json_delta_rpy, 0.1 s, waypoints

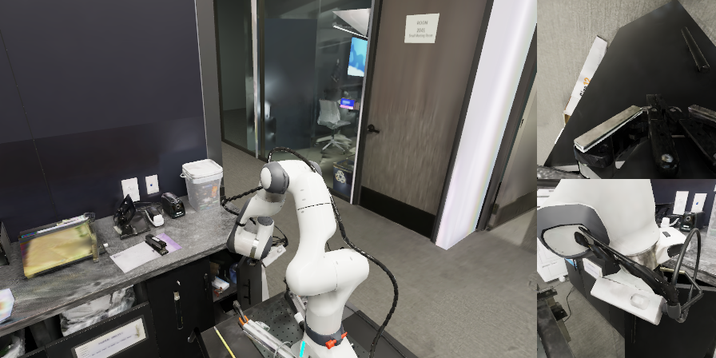R 562 -72 -78, 38 -6 -92, -22 96 -16, 1. Camera -542 554 923, 77 -49 -40, -54 -84 0

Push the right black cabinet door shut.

{"arm": {"position": {"x": 7.5, "y": 5.6, "z": 7.0}, "rotation": {"roll": 0.9, "pitch": -0.2, "yaw": 0.4}, "grip": 0.00}}
